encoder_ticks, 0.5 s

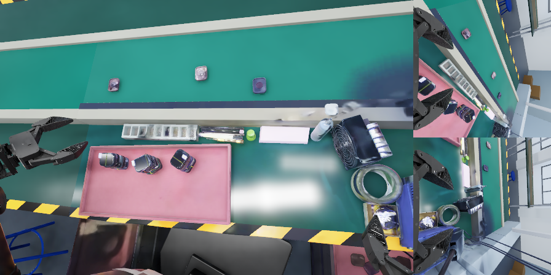R joints 18 -8 -28 -154 17 71 60, 378 -335 217, 79 23 -57, 27 -96 0, 92. L joints 34 8 60 -140 1 45 -76, 266 442 202, 74 -32 -59, -38 -92 1, 92. Camera 295 -96 740, 15 32 -94, 41 -88 -23
2256,1962,1725,300,2242,2851,2733,92,2430,2142,2727,458,2061,2560,1179,92

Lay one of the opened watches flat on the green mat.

2256,1962,1725,300,2242,2851,2733,92,2391,2149,2598,379,2030,2719,1336,89
